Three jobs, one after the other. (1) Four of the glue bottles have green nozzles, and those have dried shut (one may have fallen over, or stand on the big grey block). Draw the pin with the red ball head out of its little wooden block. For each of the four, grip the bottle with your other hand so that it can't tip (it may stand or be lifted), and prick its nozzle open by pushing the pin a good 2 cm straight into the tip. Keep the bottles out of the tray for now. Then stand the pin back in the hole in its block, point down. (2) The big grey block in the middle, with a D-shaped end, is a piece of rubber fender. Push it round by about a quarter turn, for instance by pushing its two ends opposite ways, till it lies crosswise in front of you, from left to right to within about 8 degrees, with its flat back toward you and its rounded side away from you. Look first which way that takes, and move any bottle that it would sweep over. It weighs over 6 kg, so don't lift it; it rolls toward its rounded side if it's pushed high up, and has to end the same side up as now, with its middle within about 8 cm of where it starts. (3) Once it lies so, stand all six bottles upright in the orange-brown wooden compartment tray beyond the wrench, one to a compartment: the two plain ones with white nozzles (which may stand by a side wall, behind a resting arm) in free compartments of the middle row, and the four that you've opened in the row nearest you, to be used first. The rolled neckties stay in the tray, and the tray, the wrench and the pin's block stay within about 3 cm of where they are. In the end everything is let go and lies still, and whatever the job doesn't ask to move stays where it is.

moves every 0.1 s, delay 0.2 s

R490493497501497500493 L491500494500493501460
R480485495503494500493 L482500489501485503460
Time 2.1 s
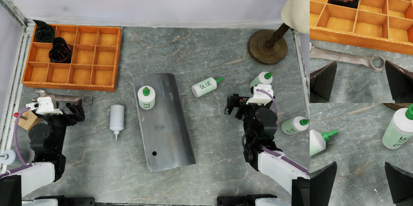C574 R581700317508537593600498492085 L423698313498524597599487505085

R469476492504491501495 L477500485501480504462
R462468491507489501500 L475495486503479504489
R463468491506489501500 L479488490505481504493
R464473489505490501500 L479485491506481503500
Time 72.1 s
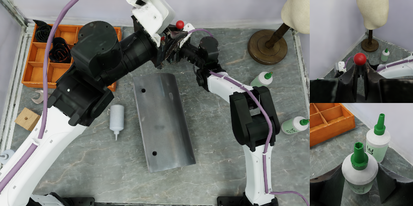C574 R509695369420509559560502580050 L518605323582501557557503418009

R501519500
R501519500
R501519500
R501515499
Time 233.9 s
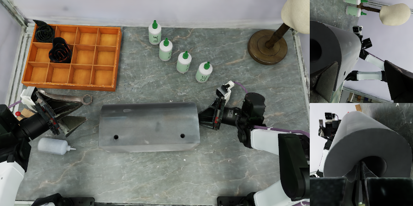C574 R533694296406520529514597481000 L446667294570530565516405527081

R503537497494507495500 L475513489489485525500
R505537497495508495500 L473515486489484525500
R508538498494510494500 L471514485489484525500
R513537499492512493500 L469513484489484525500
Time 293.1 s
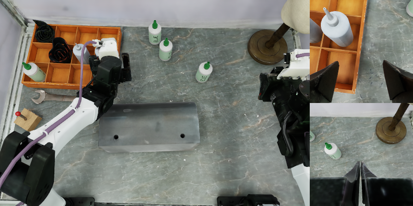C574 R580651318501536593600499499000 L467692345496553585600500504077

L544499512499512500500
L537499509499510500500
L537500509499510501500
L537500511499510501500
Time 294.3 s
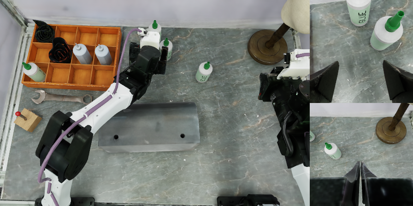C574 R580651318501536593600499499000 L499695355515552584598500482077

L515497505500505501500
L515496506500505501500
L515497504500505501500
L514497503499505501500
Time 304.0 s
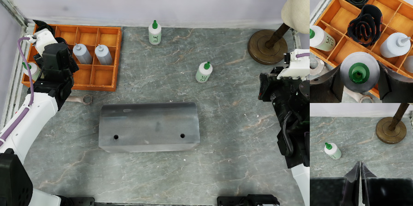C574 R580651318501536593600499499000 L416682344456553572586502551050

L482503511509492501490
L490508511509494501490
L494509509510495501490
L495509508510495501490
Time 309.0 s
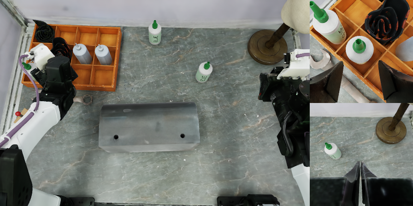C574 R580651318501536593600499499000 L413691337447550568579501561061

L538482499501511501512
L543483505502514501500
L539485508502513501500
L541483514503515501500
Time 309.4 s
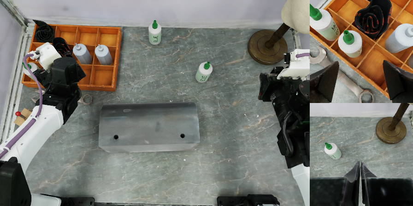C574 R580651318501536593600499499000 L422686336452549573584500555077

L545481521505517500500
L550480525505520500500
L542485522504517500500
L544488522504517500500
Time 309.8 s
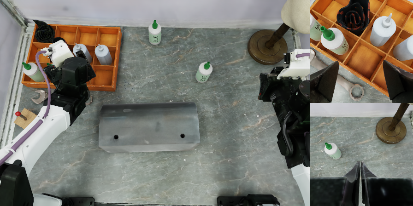C574 R580651318501536593600499499000 L431684338459547578589500546077

L546488522504518500500
L553485525505520500500
L546486521505518500500
L546485521505518499500
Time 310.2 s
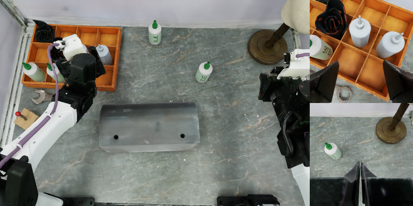C574 R580651318501536593600499499000 L441682343470546583594500534077

L547485521505518500500
L554483523505520500500
L548484519505518500500
L549486518504519499500
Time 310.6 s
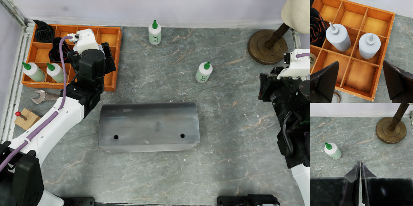C574 R580651318501536593600499499000 L453680349483544588598499520077

L549487519504519499500
L555487522505521500500
L547490516504518500500
L547495517505519500500
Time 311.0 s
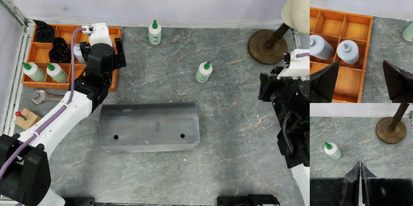C574 R580651318501536593600499499000 L463679354495543590600499507077

L547498520506520499500
L549498525507522499500
L551504527508523499500
L551507527509524498500
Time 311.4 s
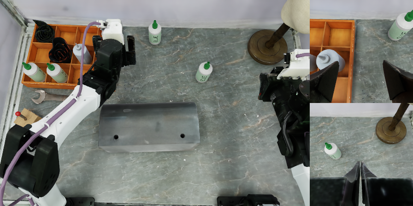C574 R580651318501536593600499499000 L472681358505543590600499495077

L549508527510524498500
L546511527511524498500
L541509526511523497500
L535504525511520497500
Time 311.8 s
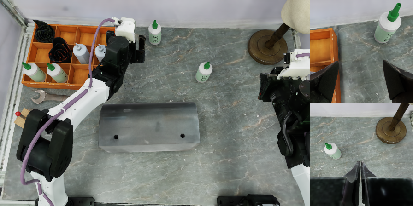C574 R580651318501536593600499499000 L483691366523541589597499476077

L529498522511518497500
L523491518510514497500
L519489516510512497500
L516489515509511497500
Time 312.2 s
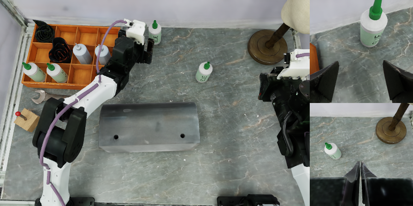C574 R580651318501536593600499499000 L491698371536537585592499462077

L515491513508510498500
L514493511507509498500
L514493510507509499500
L514492510507509498500
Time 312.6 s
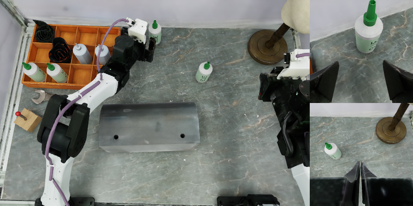C574 R580651318501536593600499499000 L493699374541535584590499457077

L513492511507508498500
L511491510507507498500
L509490508507506499500
L509488506506506499500
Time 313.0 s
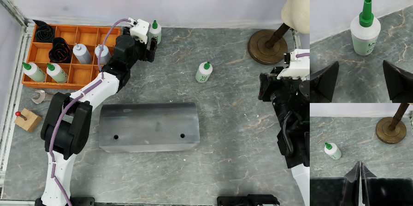C574 R580651318501536593600499499000 L495701375544534583589499454077

L508486506506505499500
L508486506506505499500
L507487505506505499500
L506489504505504499500
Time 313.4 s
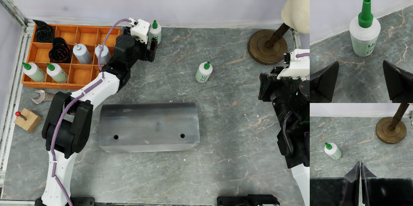C574 R580651318501536593600499499000 L495701376545533583588499453077

L504493503503503499500
L502497502
hold
hold
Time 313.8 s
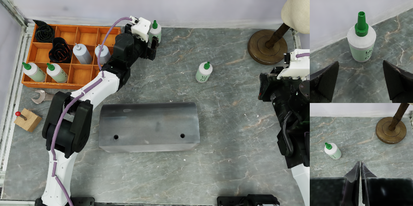C574 R580651318501536593600499499000 L497698377548529583586500449077

L500502499
hold
L499502499
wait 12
L506504507
L512506515
L515508522
L514508523
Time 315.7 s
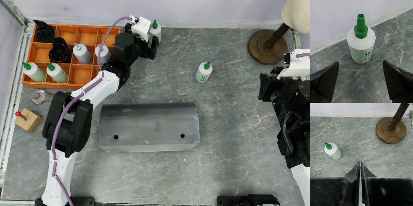C574 R580651318501536593600499499000 L497698378549528583586500449077

L510507515
L509505511
L510503509
L510501510
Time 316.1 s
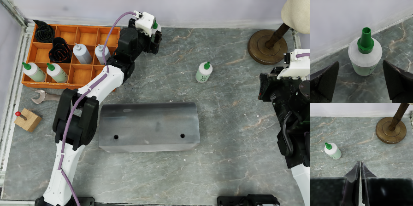C574 R580651318501536593600499499000 L500701385548528583586501450077

L510502508
L509503506
L510503505
L510503506
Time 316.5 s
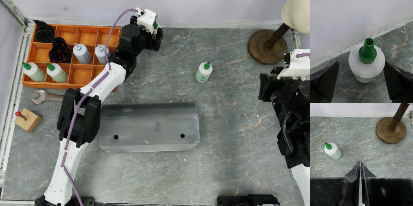C574 R580651318501536593600499499000 L501702389548527583586501450077

L510502505
L509501502
L508501499
L507499498
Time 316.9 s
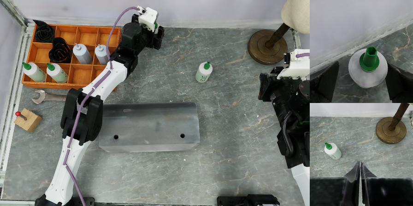C574 R580651318501536593600499499000 L502703391548528583586501450077

L507498498
L507497499
L507497499
L507497499
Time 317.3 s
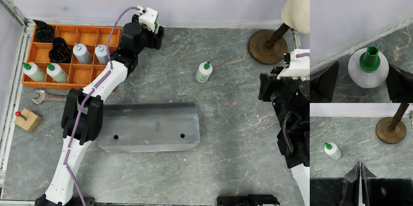C574 R580651318501536593600499499000 L502703391548529583586501450077

L507499498
L506501497
L504502498
L501502499
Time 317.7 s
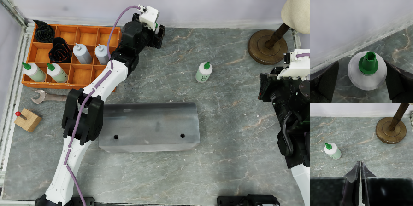C574 R580651318501536593600499499000 L504702391548528583587501450077

hold
L498499501
L498499501
L498498501
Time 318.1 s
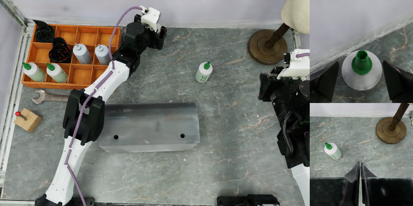C574 R580651318501536593600499499000 L504703390548529583586500449077

L498499501
L498499501
L498499501
L498499501
L498499501
L498499501
L499499501
L499499501
L499499501
hold
L499499501501500500460
L499499501501500500460
L499499501501500500460
L500499500501500500460
L500499500501500500460
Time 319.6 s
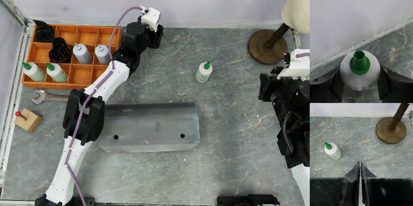C574 R580651318501536593600499499000 L505703390549529582586500449049

L500499500501500500460
L500477503503500499490
L501455504506500498490
L497434501506499498490
L494412497506498497490
L494414497506498497490
L496416499508499496490
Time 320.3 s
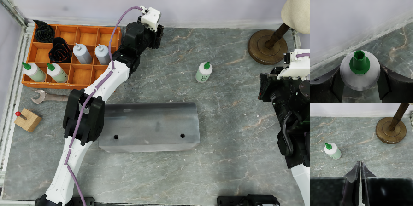C574 R580651318501536593600499499000 L504702390548531582586500450049

L488422492509497496490
L478435483507495497490
L471441475505494497490
L477436485509495496490
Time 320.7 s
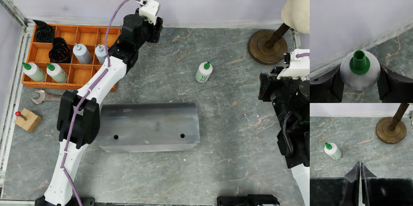C574 R580651318501536593600499499000 L502692386546532583587501451049

L487430498513496494490
L485429496514495493490
L478437484512494494490
L468442474510493495490
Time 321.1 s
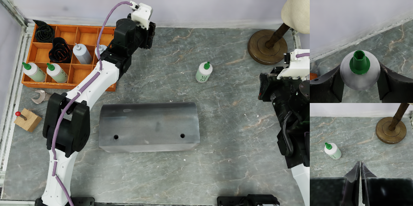C574 R580651318501536593600499499000 L495689382542534584589501455049

L476438482512494494490
L476432485515494493490
L475432483516494492490
L471440473514493493490
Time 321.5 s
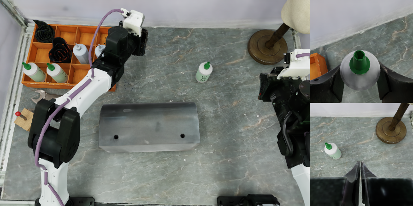C574 R580651318501536593600499499000 L487686374537534586592501460049

L479444480513495494490
L480441481514495493490
L480442479515495493490
L474447469514495493490
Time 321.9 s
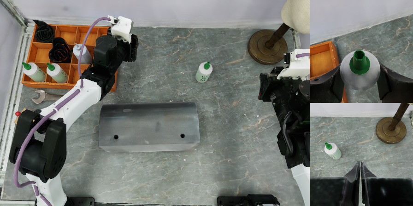C574 R580651318501536593600499499000 L479681366533531589594502465049

L479449477513495494490
L475449482514495494490
L471451485513494494490
L463459479511494495490
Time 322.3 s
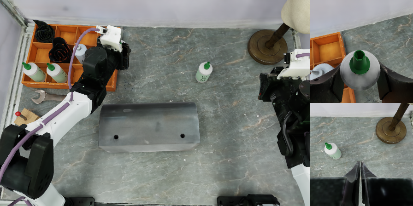C574 R580651318501536593600499499000 L472678357530528591595501469049

L470462485510495495490
L469463490510495496490
L468466493510495496490
L461472490508495497490
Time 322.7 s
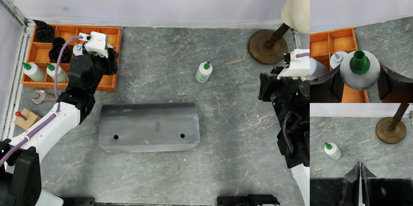C574 R580651318501536593600499499000 L462676351524526593597501475049

L471473491508496497490
L469473495508497498490
L470475496508498498490
L465480495507498499490
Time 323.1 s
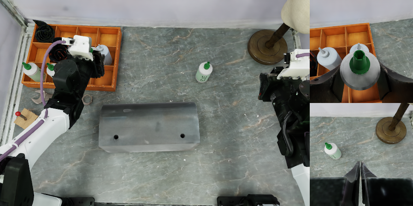C574 R580651318501536593600499499000 L448676349515527595599501484049

L476479495507499499490
L474482497507499500490
L475486497507500500490
L484484497508502500490
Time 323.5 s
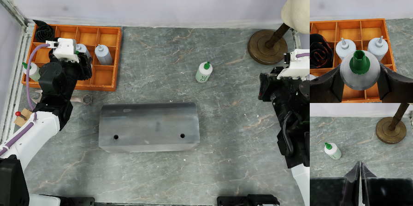C574 R580651318501536593600499499000 L436679347510529595599500490049

L489487498508502501490
L493488501509502501490
L498491503509503501490
L502497503508503501490
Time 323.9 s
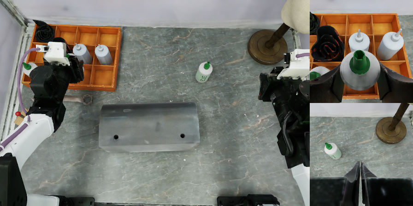C574 R580651318501536593600499499000 L430682346507529595600499492049

L504503504507503501490
L504507503506503501490
L504507503506503501490
L503504504507503501490
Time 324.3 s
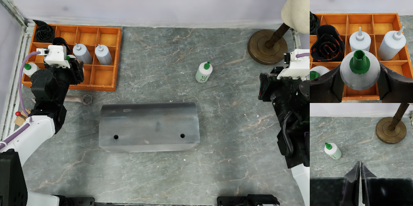C574 R580651318501536593600499499000 L430685346508528596600499491049

L504501505507503501490
L504500505507503501490
L504500504507503501490
L504501504507503501490
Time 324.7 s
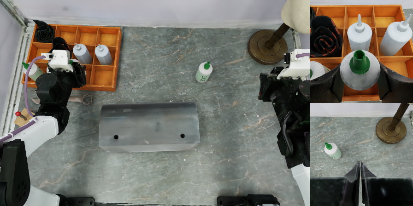C574 R580651318501536593600499499000 L430692346509528595600499491049

L504502504507503501490
L504502504507503501490
L504502502506503501490
L504500501505503501490
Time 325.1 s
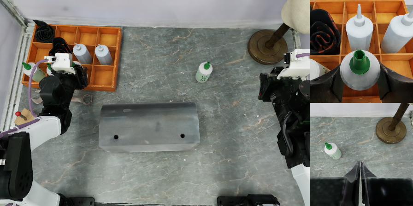C574 R580651318501536593600499499000 L430696346509528596600499491049

L504498501504503501490
L503497501504503501490
L503497501503503501490
L503499500503503501490
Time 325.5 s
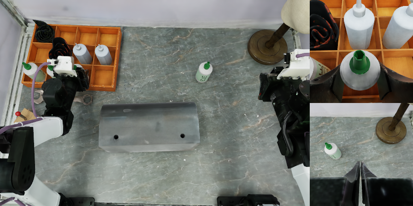C574 R580651318501536593600499499000 L430700345509529595600499491049

L503500500502503501490
L503500500502503501490
L503500500502503501490
L503500500502502501490
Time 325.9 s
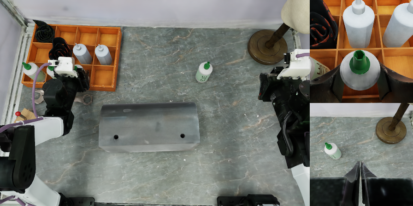C574 R580651318501536593600499499000 L431701345509529595600499491049

L503500499502502501490
L503500499
L502500499
L502500499
